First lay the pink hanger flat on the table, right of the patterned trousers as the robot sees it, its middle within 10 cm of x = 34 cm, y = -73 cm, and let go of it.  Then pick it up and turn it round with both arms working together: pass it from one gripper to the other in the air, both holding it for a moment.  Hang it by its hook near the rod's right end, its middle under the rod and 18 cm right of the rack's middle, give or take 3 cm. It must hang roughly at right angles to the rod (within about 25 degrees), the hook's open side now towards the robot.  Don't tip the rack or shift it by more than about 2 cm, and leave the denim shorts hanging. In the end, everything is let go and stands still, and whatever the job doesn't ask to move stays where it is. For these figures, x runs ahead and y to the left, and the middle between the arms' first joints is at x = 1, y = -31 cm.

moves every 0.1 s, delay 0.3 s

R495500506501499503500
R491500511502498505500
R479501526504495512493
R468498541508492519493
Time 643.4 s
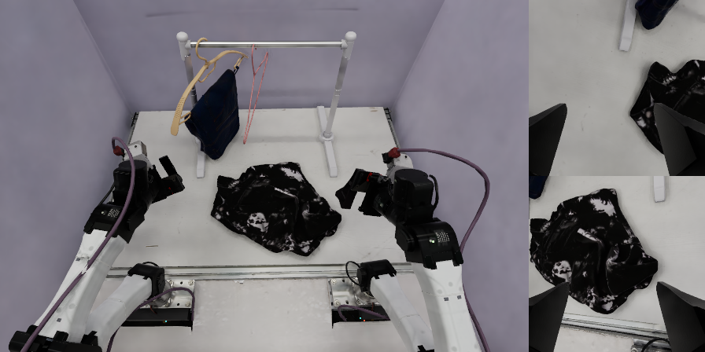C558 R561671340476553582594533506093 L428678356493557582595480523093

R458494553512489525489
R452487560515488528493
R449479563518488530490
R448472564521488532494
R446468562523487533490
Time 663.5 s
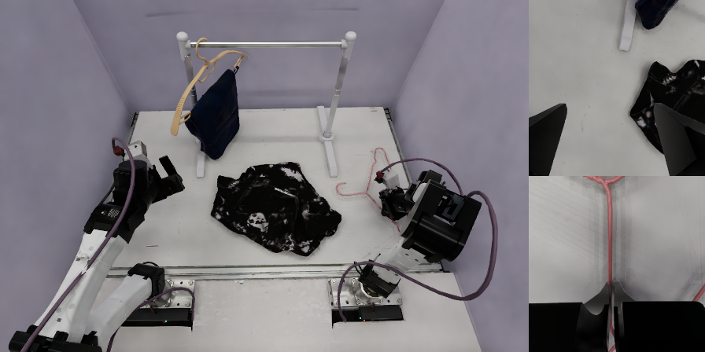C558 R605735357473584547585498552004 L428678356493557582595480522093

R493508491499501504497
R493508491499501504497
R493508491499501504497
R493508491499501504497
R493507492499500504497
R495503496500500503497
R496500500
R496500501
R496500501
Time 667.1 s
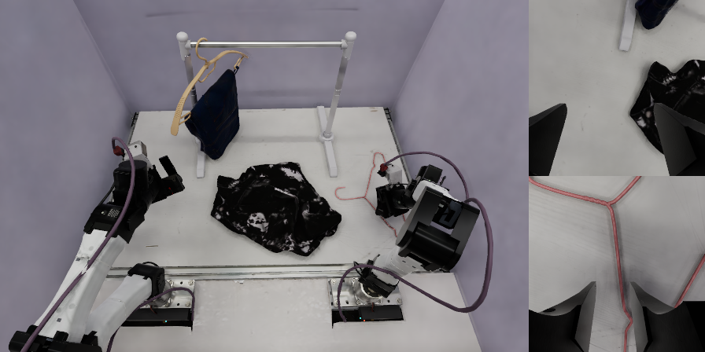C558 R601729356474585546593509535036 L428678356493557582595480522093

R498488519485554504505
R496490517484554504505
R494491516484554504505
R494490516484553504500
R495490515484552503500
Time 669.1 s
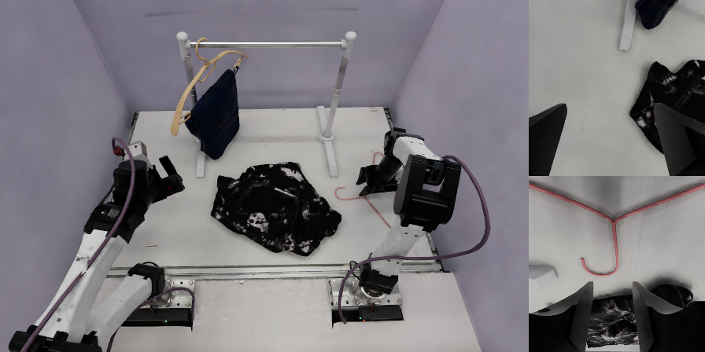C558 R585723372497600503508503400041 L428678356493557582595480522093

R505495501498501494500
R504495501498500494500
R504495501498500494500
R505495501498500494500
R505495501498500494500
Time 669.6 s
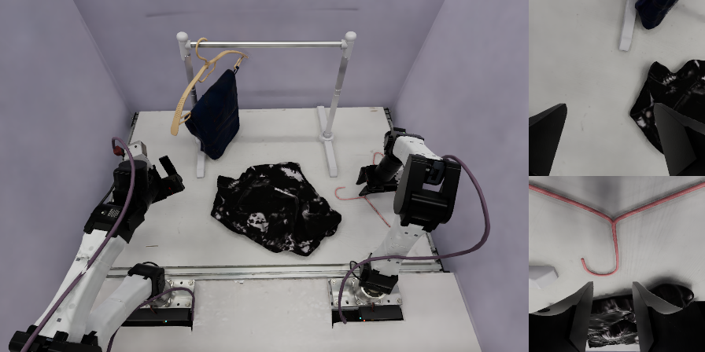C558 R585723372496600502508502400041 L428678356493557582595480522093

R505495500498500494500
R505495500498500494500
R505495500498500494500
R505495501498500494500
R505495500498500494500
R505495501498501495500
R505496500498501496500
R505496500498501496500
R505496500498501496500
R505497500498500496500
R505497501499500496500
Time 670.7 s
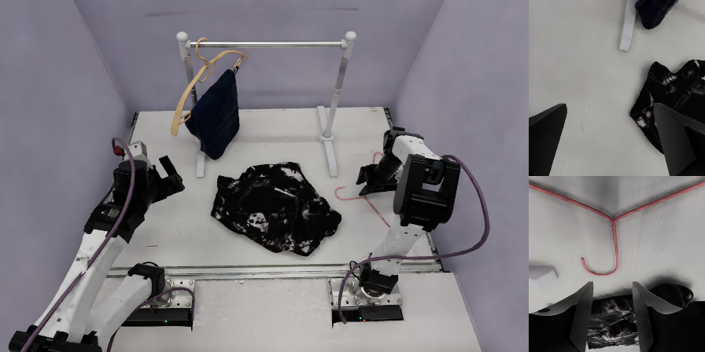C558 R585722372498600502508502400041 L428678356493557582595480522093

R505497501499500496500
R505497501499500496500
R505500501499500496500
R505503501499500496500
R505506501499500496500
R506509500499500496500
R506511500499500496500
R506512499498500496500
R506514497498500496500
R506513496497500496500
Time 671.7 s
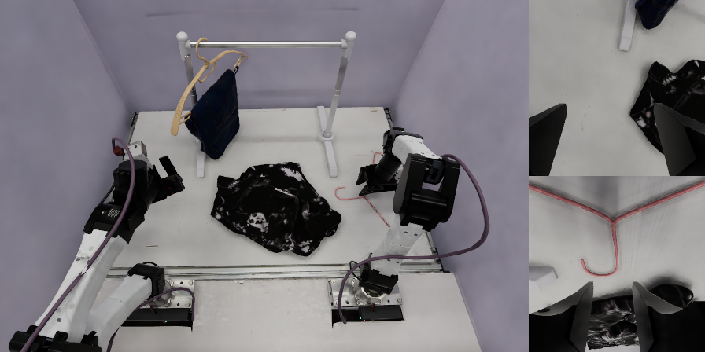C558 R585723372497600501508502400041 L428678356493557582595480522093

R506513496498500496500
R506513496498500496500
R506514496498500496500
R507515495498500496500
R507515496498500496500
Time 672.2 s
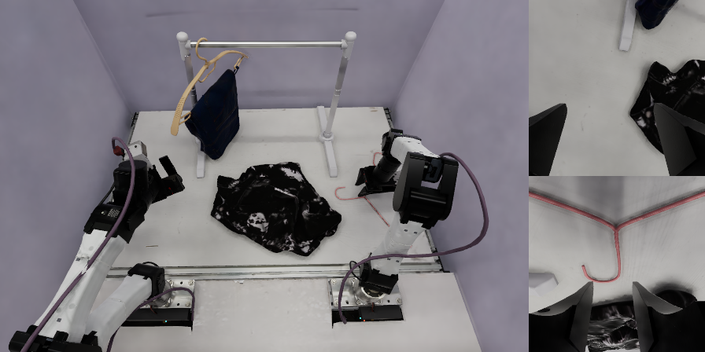C558 R585726373497600501508502400041 L428678356493557582595480522093

R507515496498500496500
R507514496498500496500
R508514496498500496500
R508514496498500496500
R507515496498500496500
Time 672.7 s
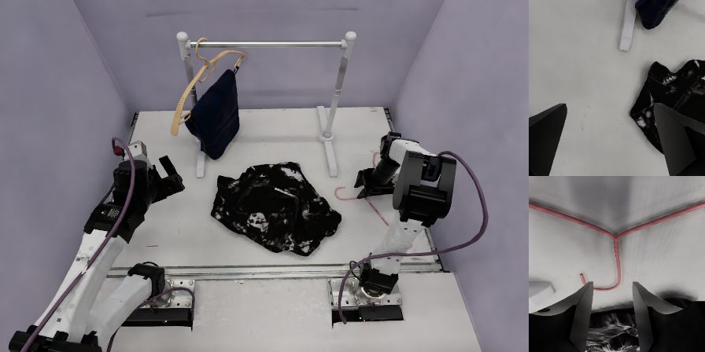C558 R585729373497600501508502400041 L428678356493557582595480523093

R507515495498500496500
R506515495498500496500
R507514495498500496500
R507514496498500496500
R507512496498500496500
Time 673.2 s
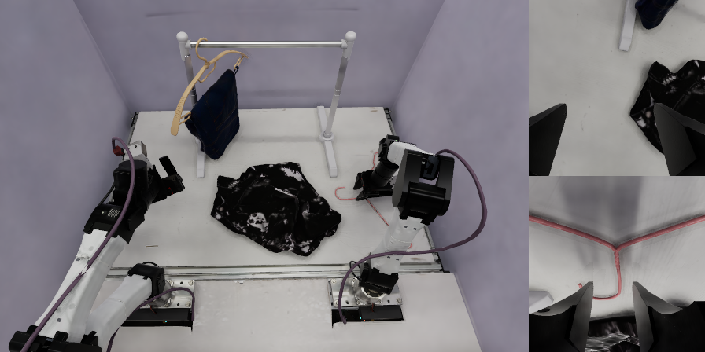C558 R585733373497600501508502400041 L428678356493557582595480523093

R507513496498500496500
R506513495498500496500
R506514495498500496500
R506513494498500496500
R507513495498500496500
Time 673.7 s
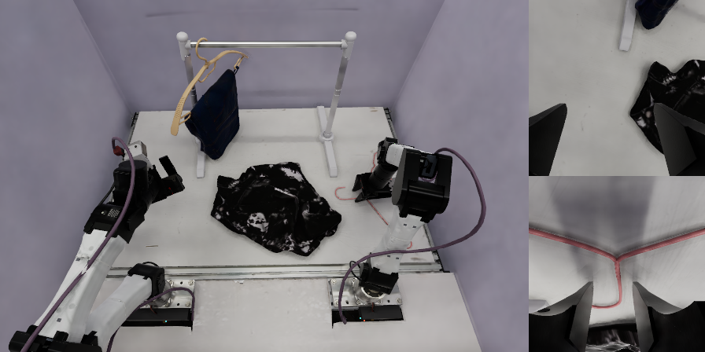C558 R585736373497600501508502400041 L428678356493557582595480523093

R500500500500500500500
hold
hold
R502501499
R503502499500500499460
R503502499500500499460
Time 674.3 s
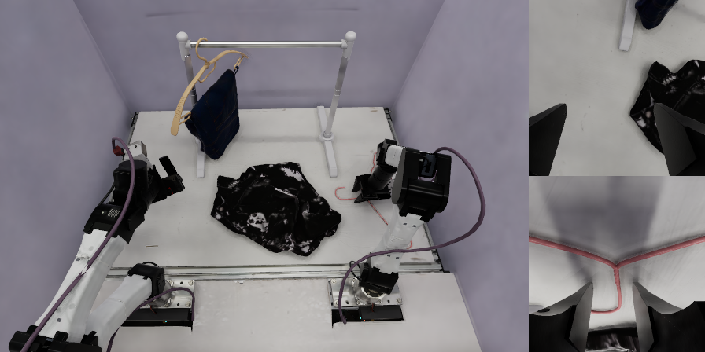C558 R585738373497600501508502400041 L428678356493557582595480523093

R502502499499500499472
R502502498
R502502498
R502502498
R502502499
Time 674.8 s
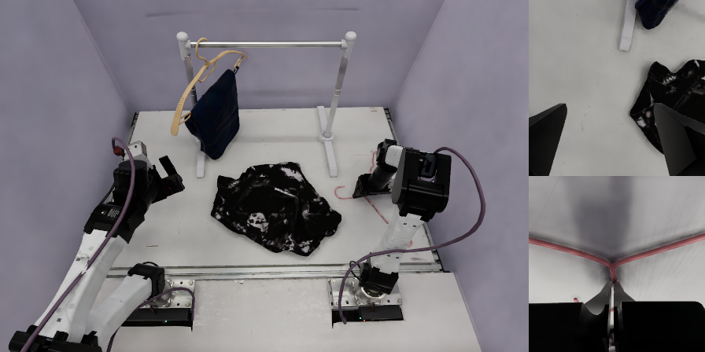C558 R585738373497600502508502400003 L428678356493557582595480523093

R502502499
R502502499
R502502499
R502502499
R502502499
R502502499
R501502499
R501502500
R501502499
R501502499
R501502499
R501502499
R501502499
R501502499
hold
R500496499
R500491498
R500478498
R501464497
R496452494501495500497 L503499499502503502500
R492443493503490500497 L505498498504505505500
R482439490506479501497 L512497495508512511495
R474441487507470502497 L515496493512517517495
R465445484507462503497 L517494493516520521493
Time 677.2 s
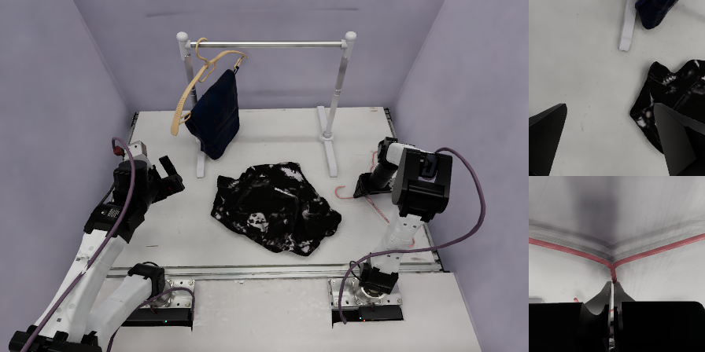C558 R585735372496600499508499400003 L428678356493557582595480522093

R461447481506458504497 L516492494519521523500
R462447481506457504497 L516490496520521525493
R463447481507457505497 L516490497520521526495
R464449481508457505497 L517489497521521526493
R465451481508457505497 L517488496521521526500
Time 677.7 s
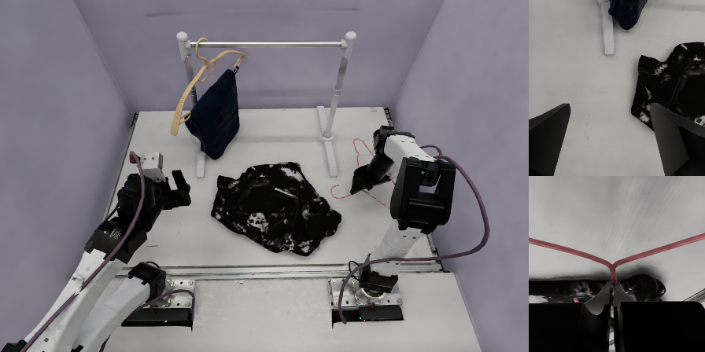C558 R576719367494600501543504410003 L436677351506543590600495496085

R469457485507457505497 L518488495522521526494
R473463489507457506497 L519488495522522526500
R476468492508457506497 L519488494522522525493
R478473492507457506497 L521488494521523525495
R478476493506456506497 L524488492521524525493
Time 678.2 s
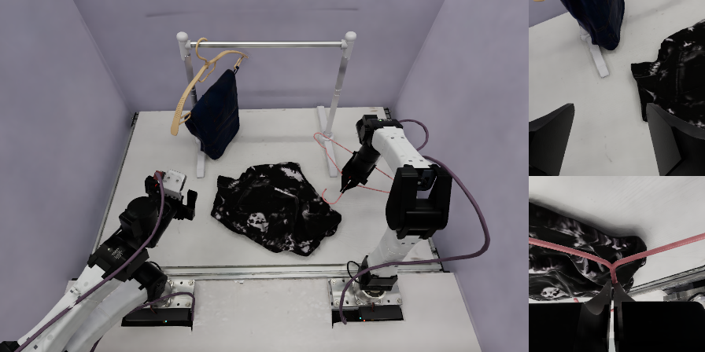C558 R564706363488599502581511443003 L444675347524526594591527469076

R477477494506456506497 L527489491521526525500
R477479495505456506497 L528491490522527525494
R477480494505456506497 L528491489522527525500
R477479494505456507497 L529492488522528525493
R478479494505456507497 L530492487522528525495
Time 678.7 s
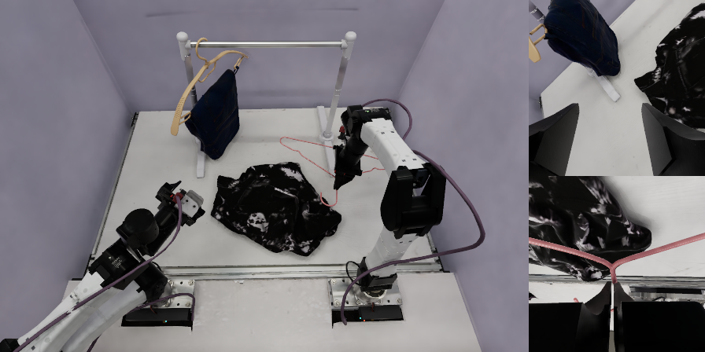C558 R557700362482598500598518490003 L451673344543515589569558457067

R478479493505456507497 L530492487522528525493
R478480493505456507497 L530493487521528524500
R477480493504455507497 L529494487521528524494
R477480493504456507497 L529494487521528525500
R480481493503461506497 L529491485521529524494
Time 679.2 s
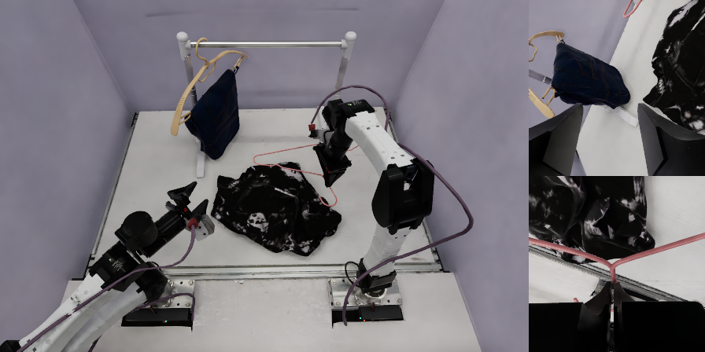C558 R549695362479598495589521541003 L460671340565512575535583457058

R483482492503466506497 L529487484522529524500
R489485492502477505497 L528487483521529523493
R492488493501485505497 L527490483520528523495
R494490494500492504497 L522494485516524519500
R494490495500495504497 L517497487513519516500
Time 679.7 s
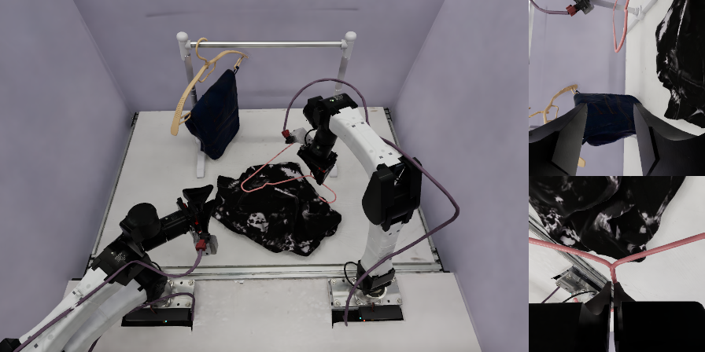C558 R543692362479597489560522577003 L468670336581519556497596472050

R493490495500497504497 L511499490509513510500
R493490495500498504497 L507499492505509506500
R493490495501498504497 L504499494503506503500
R493490495501498504497 L503498495501505502500
R493490496501498504497 L503497496500504501500
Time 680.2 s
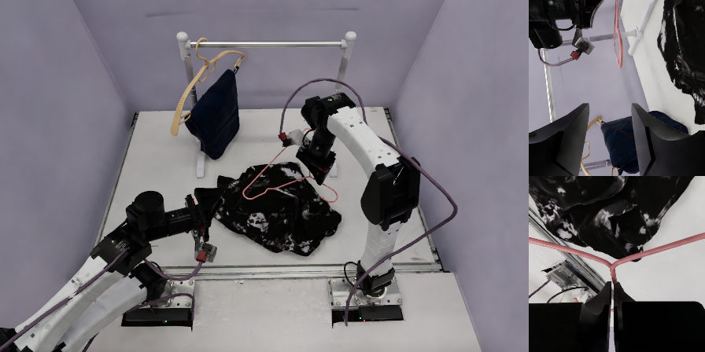C558 R543692362480597487553522582003 L473668334587527542475596490047

R493490496501499504497 L503497496500504501500
R493490495501499504497 L503497496500503501500
R493490495501499504497 L503497496500503501500
R493490495501499504497 L503497497
R493490496501499504497 L502497498
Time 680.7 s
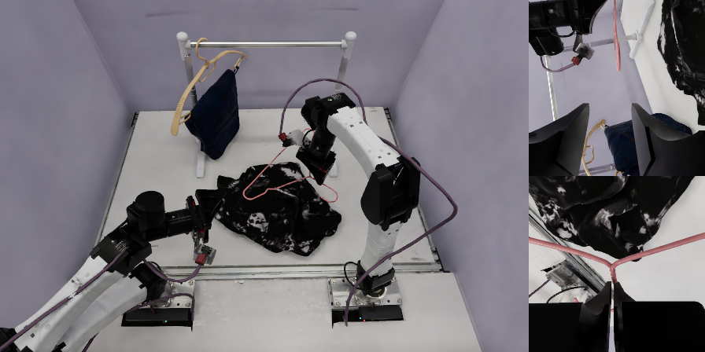C558 R543692362480597487553522582003 L473669333587528540472596493047

R493490495501499504497 L502496498
R493490496501499504497 L502496498
R494490496501499504497 L502497498
R494490496501499503497 L502497498
R494490496501499503497 L502497498
R495490496501499503497 L502497498
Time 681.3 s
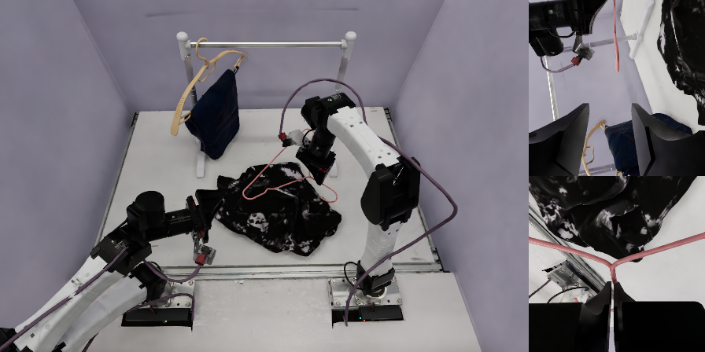C558 R542692361479597486553523582003 L473669333587528540472596493047

R495490496501499503497 L502497498
R495491497501499503497 L502497498
R495491497501499503497 L502497498
R495491497501499503497 L502498498
R495491497501499503497 L502499498
R495491497501499503497 L501501498
R495492497501499503497
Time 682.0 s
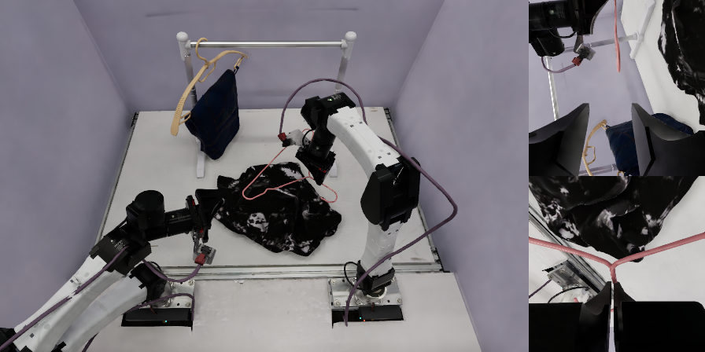C558 R542691361479597486553523582003 L474668333587528539472596494047

R497493497
R498495497
R500495498
R500495499
R500495499
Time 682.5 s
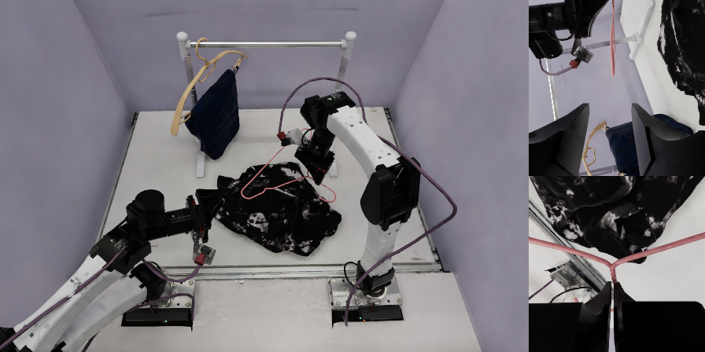C558 R541690361477596486552525582003 L474668333588529539471596494047

R500496499
R500496499
R500496499 L504501502
R500496499 L509504505
R500496499 L519508509500500499500
R500496499 L527510515
R500496500 L530511518501498497500
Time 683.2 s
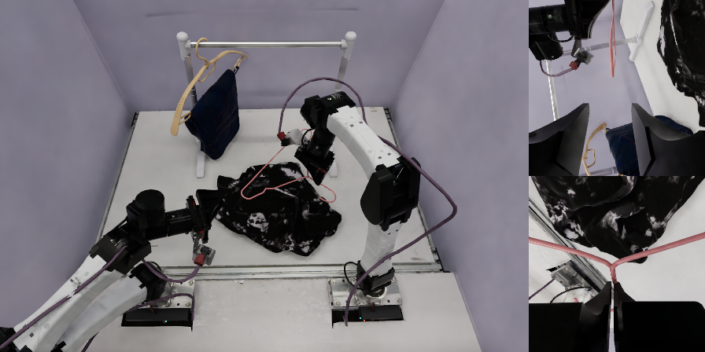C558 R541690361477596485552525582003 L474668332588529538471596494047

R500496500 L529513520501496497500
R500498500 L523511518501495497500
L519506516502495496500
L511501511502495496500
L504500508502495496500
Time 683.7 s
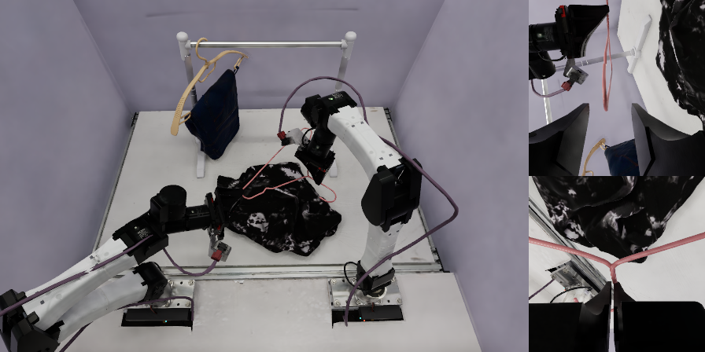C558 R541689360476596486552524582003 L484672335589531533469595494047

L499500505501495497500
L497500504501496497500
L497503503500496498460
L497503502500497498460
L497505502500497499466
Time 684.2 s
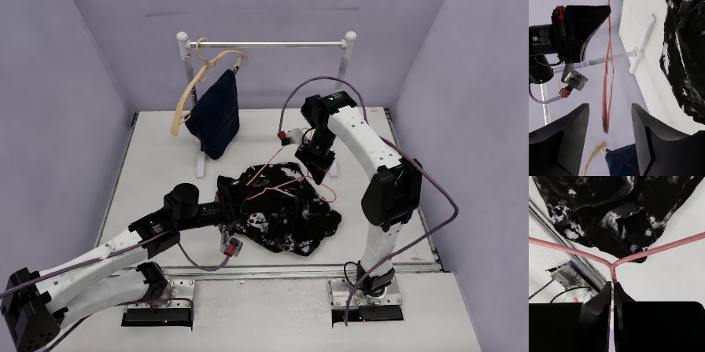C558 R541689360476596486552524582003 L490673339589530535470595494047

L497505501499497499495
L497505501
L497505501
L497505501
L497505501
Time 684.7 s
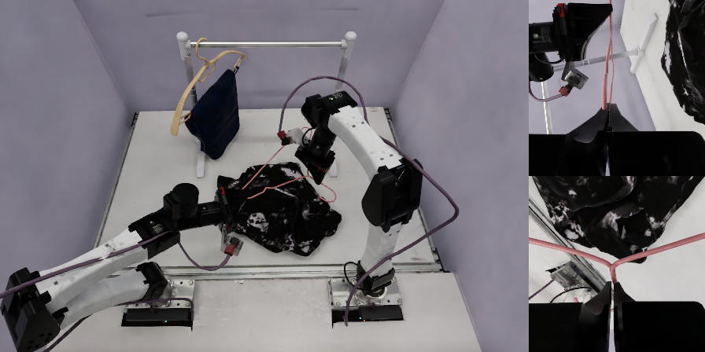C558 R541689361476596487551524582003 L490673339589529535471595494004

L497505501
L497505501
L498503501
L498503501
L498503501
L498503502
L498503502
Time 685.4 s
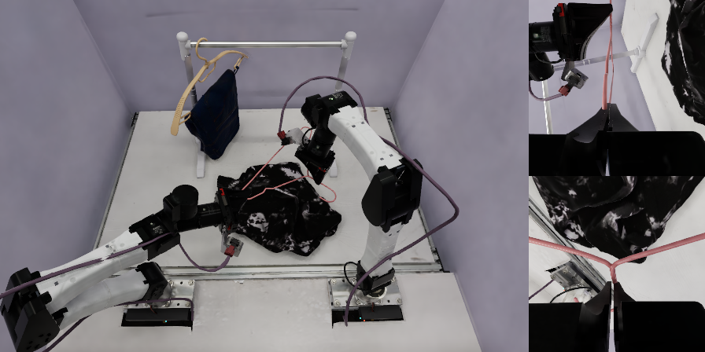C558 R541689361476596487551524582003 L490674339589528536472596494004

L498503502
L498503501
L498503502
L498503502
L498503501
L498503501
L498503502
L498503502
L498503502
L498503502
L498503501
L498503501
L498502501
L498502501
L498502501
L498502501
L498502501
L498502501
L498502501
L498502501
L498502501
R500500500500500500537 L498502501
R500500500500500500537 L499502501
R501500500500500499531
L502497498
L504495497502503498497
L505494497502504498497
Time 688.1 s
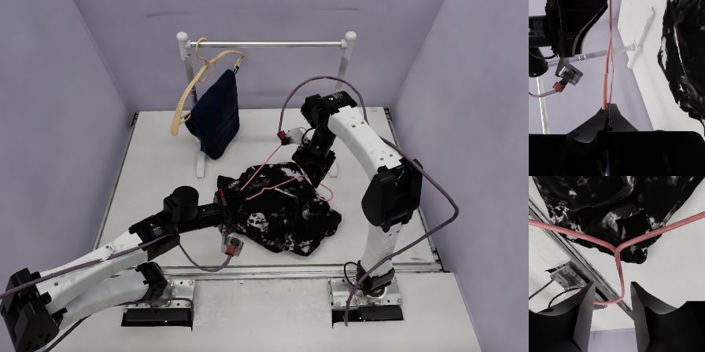C558 R541689361476596487551524583039 L489675340587530539471595492004

L505493496502504498497
L505491497502504497497
L506491496502505497497
R502496500500501501500 L506491496502505497497
R503493500501503502500 L506491496502505497497
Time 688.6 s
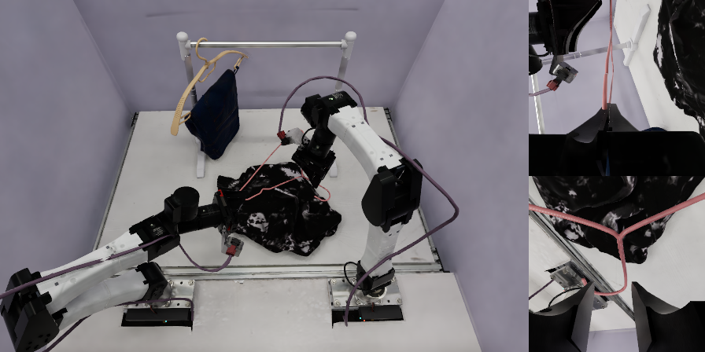C558 R541689361476596487551524583039 L488676340586532540470595491004

R509480500502508506500 L506491496502504497497
R514468501503513511500 L506491496502505497497
R521460501505520517500 L506491496502505497497
R525457501507524521500 L506491496502504497497
R525464498508526524500 L506491496502505497497
R524474496507526525500 L506491496502504497497
R524483496505527527500 L506491496502504497497
